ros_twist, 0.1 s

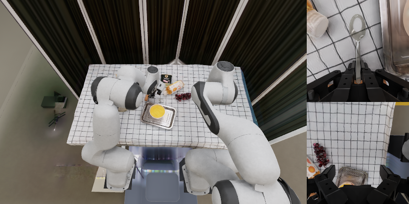R 327 -252 315, 0 -1 -100, -100 -3 0, 85. L 530 59 27, 0 0 -100, -93 38 0, 8. Camera -124 22 1162, 47 2 -88, 4 -100 0

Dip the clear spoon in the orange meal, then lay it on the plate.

right_twist: {linear: {x: 0.000, y: 0.000, z: 0.000}, angular: {x: 0.00, y: 0.00, z: 0.00}}
right_gripper: {position: 0.085}
left_twist: {linear: {x: -0.001, y: 0.001, z: 0.087}, angular: {x: 0.00, y: 0.00, z: 0.00}}
left_gripper: {position: 0.000}
